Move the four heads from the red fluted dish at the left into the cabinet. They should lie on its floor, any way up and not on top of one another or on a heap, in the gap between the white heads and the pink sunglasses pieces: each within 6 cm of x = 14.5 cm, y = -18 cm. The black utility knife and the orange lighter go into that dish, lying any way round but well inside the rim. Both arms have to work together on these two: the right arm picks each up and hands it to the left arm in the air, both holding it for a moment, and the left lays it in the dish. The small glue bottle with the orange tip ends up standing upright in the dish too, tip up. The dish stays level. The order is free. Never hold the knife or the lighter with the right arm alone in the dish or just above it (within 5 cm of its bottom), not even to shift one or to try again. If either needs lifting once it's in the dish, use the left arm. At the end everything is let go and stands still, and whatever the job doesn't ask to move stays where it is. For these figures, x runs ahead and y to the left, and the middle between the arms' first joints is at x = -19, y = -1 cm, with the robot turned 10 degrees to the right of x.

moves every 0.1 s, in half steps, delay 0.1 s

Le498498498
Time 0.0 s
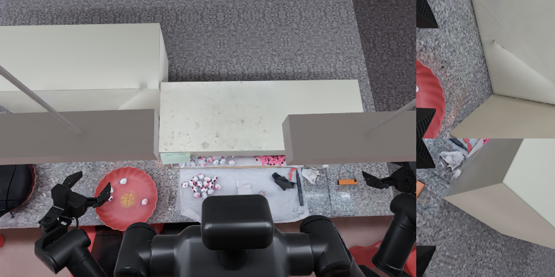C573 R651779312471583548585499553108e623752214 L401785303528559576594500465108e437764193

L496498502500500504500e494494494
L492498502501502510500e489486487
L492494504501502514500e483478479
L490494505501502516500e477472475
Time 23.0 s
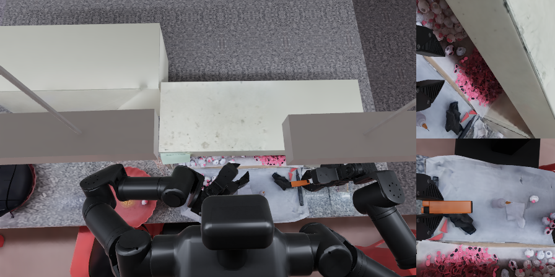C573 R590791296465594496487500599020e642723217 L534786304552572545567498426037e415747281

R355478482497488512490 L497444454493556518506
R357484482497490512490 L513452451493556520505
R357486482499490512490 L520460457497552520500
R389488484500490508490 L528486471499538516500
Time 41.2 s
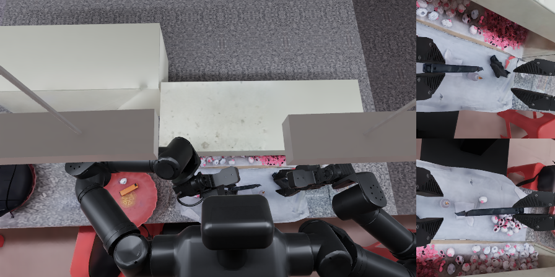C573 R566776291455589497487497599035e642725221 L521775288549586512523500403014e412727290

R626546475494526496508 L378542491503494490490e354468308
R599536479496520496511 L376540491502494492490e370396285
R573528484496516498508e478476455 L371542483502494492490e404338280
R537514490496508500505e497474482 L361546474500494492490e451310299
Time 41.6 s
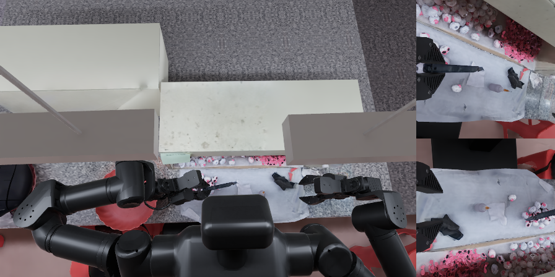C573 R589784287458591503503498600047e632725199 L495783290556581519529502404014e386715251

R514506493 L358548466498494492490e492318345
L352548466496494494490e518350399
L351546472496490494490
L357540480498488494490
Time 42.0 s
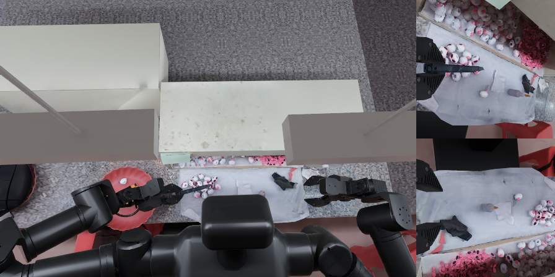C573 R591784286458591502505499600049e632722197 L473789286561576521531501405014e383689227

Re508480502 L361534482498488494490
Re508480502 L359528482500488494490
L359524480502488494490
L359522480502488494490
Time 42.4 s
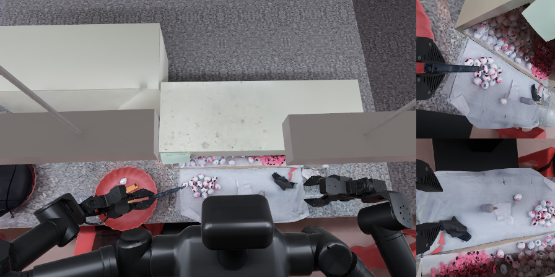C573 R591784286458591502505500600049e633720197 L443794282565571527538500407014e385683222

L359520480502490494490
L361520482504490494490
L361520482504490494490
L389542484502492496490
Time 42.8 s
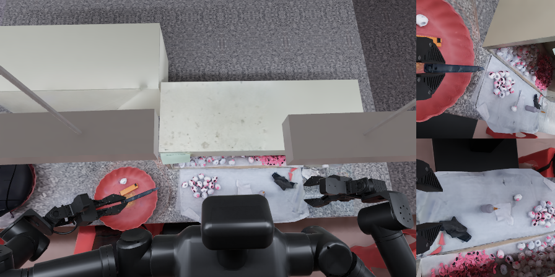C573 R591784286458591502505500600049e633720197 L420796279568566532543500410014e384689222

Re504486500 L417564487502494500490
Re504486500 L462570494
L484570497
L498552500
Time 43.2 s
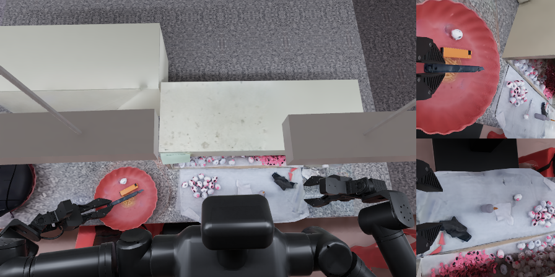C573 R591784286458591502505500600049e634719197 L408808277568564535546500411014e381702228

L498536498
L494518498498500500514
L496506498498500500510
L496502500500500502508
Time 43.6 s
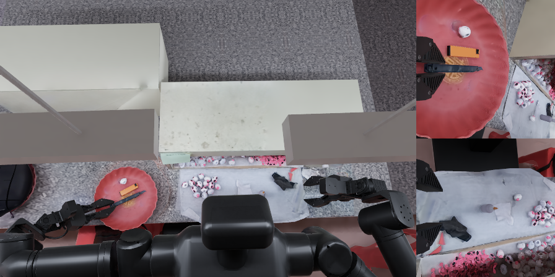C573 R591784286458591502505500600049e634719197 L408814277568564535546500411018e381709231

hold
hold
hold
hold
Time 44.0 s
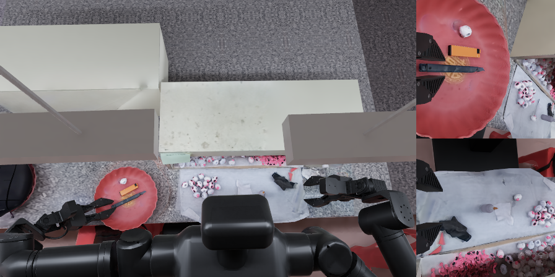C573 R591784286458591502505500600049e634718197 L407814277568565535546500411022e381707230

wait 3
L498472500500496500500
L496446500500494500500
L501458518502470498506
L514484537502448496506
L526504529498440496511
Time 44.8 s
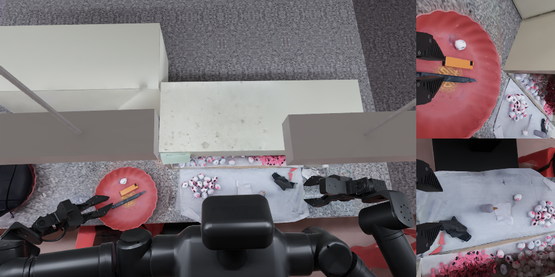C573 R591784286458591502505500600049e634718197 L407807282559564550564501423026e382699226

L524510529498436496508
L528508530500436494511
L528508530500438496508
L526504529500438496505
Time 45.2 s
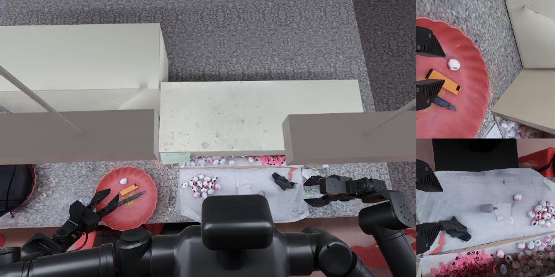C573 R591784286458591502505500600049e634718197 L409808289534563570590502455036e383696223

L526498531500438494500
L528496532500438494500
L528494534502438496500
L527496527502452496500
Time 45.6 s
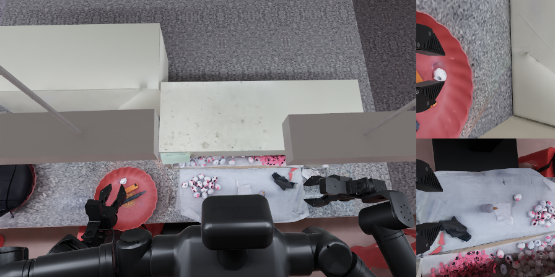C573 R591784286458591502505500600049e634718197 L411808296498562579600502501039e382699224

L525498519500466494500
L510500509500482498500
L510500505
hold
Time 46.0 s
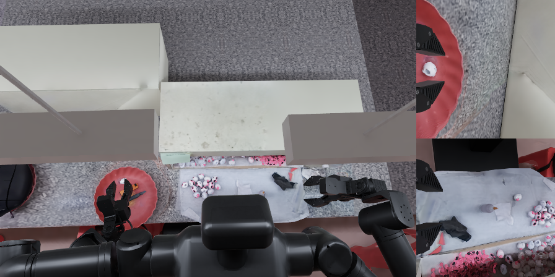C573 R591784286458591502505500600049e634718197 L414808300482561577598500522039e381706227

hold
hold
L502518508
L501534516
L499538518
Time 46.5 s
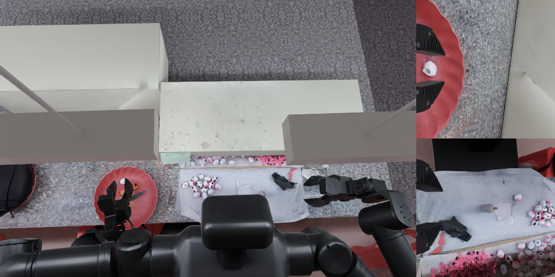C573 R591784286458591502505500600049e634718197 L414811301483562577598500522039e382709229

L497534516
L495528512
L497524510
L498518508
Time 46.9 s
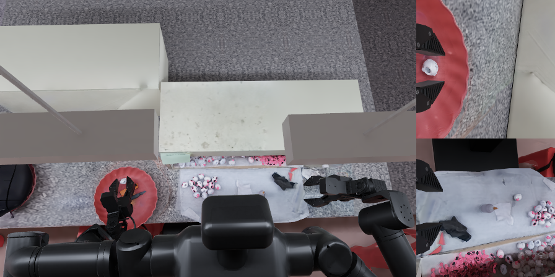C573 R591784286458591502505500600049e634718197 L414817304482561577598500522039e382714232

L498512506
L498504502500500498476
L500500502500500498476
L498500500500500500481
